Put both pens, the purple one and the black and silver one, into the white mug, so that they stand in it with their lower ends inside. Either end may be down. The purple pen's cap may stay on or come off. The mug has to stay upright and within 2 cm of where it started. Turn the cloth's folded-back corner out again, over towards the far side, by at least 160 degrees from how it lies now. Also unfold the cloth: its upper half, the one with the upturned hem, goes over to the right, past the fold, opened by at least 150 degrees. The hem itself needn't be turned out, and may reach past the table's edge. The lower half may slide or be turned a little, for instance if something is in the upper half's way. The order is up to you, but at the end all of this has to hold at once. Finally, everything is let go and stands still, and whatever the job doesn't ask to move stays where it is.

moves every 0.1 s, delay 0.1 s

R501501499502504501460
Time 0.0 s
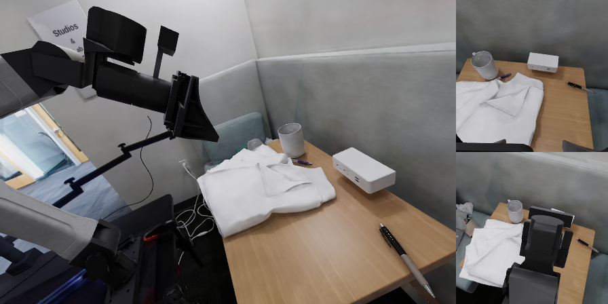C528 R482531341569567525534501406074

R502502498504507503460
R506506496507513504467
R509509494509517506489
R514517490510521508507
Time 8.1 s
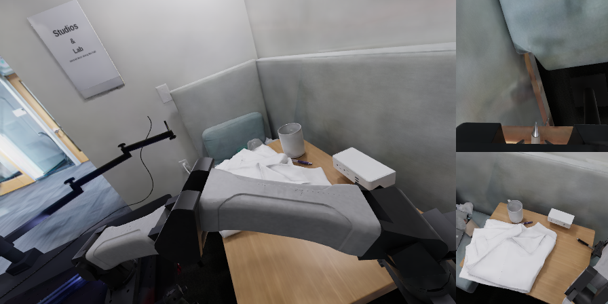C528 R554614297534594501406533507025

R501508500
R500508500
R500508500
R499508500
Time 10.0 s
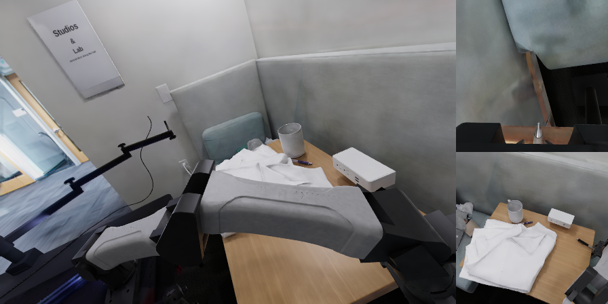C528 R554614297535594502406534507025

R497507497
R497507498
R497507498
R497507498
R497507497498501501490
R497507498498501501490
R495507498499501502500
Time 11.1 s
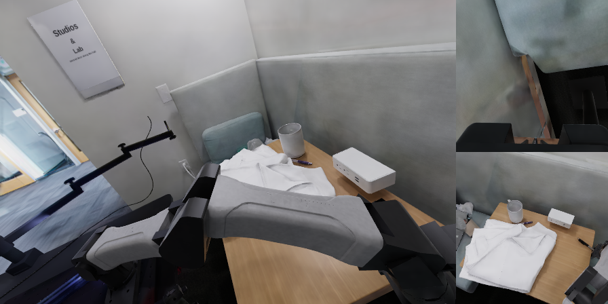C528 R553619296532595500406532507015

R504486500
R504486500
R504486500
R505487500
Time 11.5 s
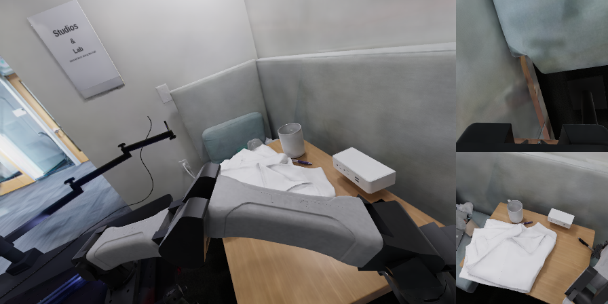C528 R552620296532595500405532507015

R505487500
R505488500
R505490501
R503494501
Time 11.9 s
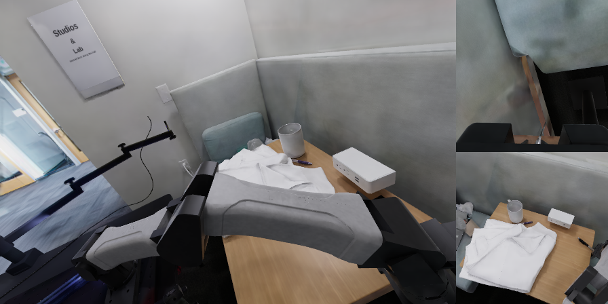C528 R553618295532595499406532507015

hold
R500503501
R500503501
R500503500
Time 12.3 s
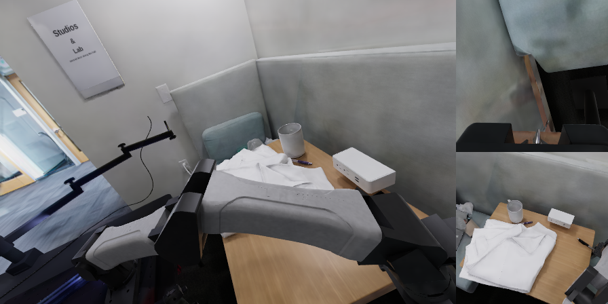C528 R554616296534594500406534507015

R500503500
R500503500
R500503500
R500502500
R500502500
R500503500
R500502500500500501485
R500502500500500501485
R500503500500500500493
R498508500500500501493
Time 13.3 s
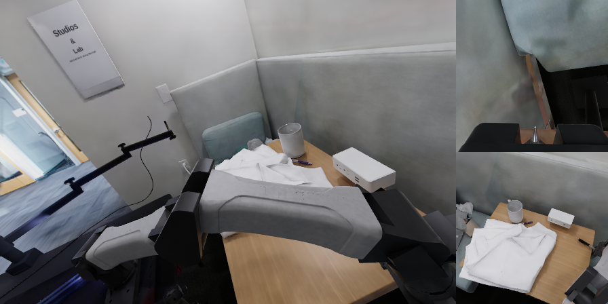C528 R554614296535594500406535507008

R496509500500500502493
R494510501
R495509501
R495509501
R495509500
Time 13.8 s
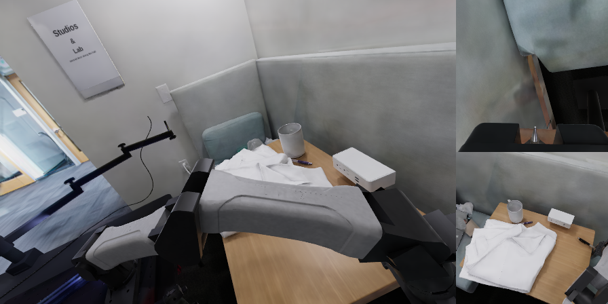C528 R555614295536593500407536507008

R496508500
R497505500
R499502500
hold
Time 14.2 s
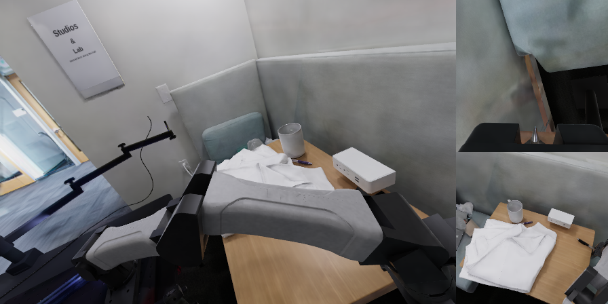C528 R554616296534594500406534507008

hold
R498493500
R498485500
R497469500
R497452500
R500434499498499496493
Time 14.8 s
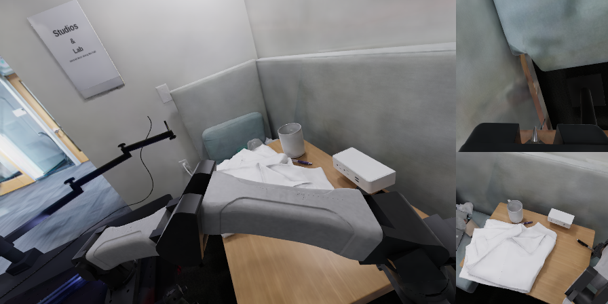C528 R551616296530595500405530508008

R504417500498498493493
R511423499498498490493
R515428500495495486493
R513436502494491485493
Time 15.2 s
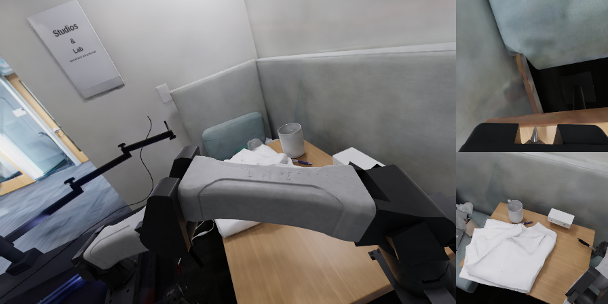C528 R548604295528596500404528508008

R508443508491487484493
R507447514489484483493
R505448522488482482493
R504448527487481482493
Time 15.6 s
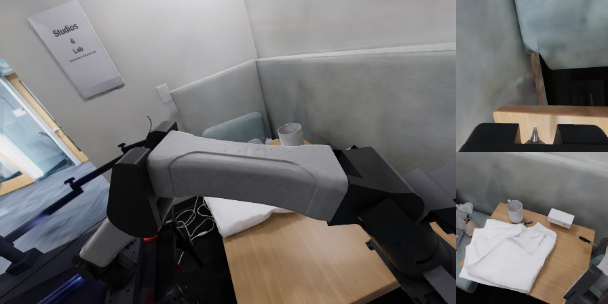C528 R550597298539592498408539495008

R503448532487481482493
R502447534486481482493
R502447537486482483493
R501447538487483483493
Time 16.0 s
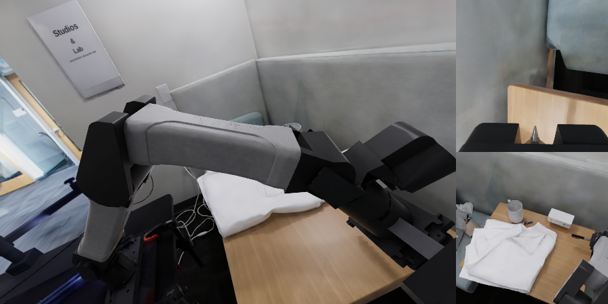C528 R549590309553585498418550474008

R502452528490487486493
R501454527490488486493
R502453529490489485493
R502454527490490486493
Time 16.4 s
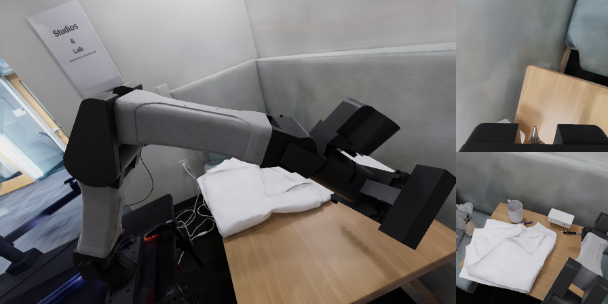C528 R548585320561579500428555457008

R502452533491489485493
R502450536491488484493
R501452533491489485493
R500452535491489485493
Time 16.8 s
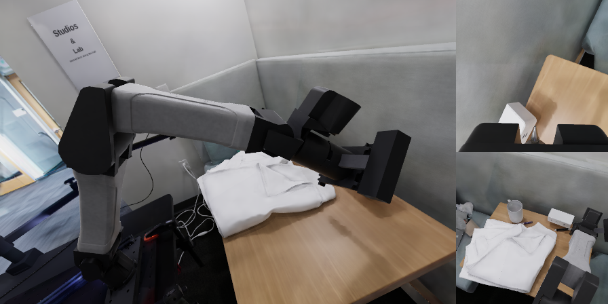C528 R547581330567574502438557446008

R500452536491489484493
R499451538491489484493
R499451539491489484493
R499450539492489484493
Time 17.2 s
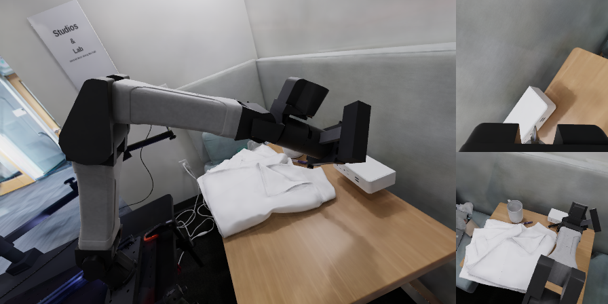C528 R546575345574567506453558433008

R499451537492490484493
R498452537492490484493
R498452538492490484493
R497452537492490485493
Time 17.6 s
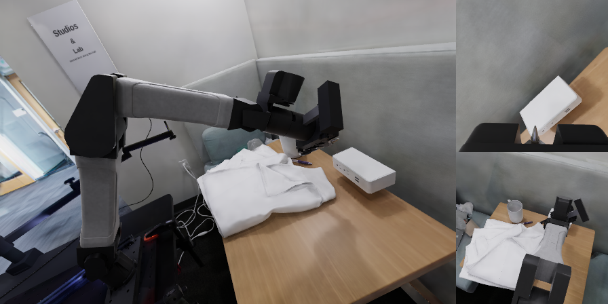C528 R545571359579560511468557424008

R498451538493490484493
R500448539493490483493
R501446538494490483493
R502446539494489482493
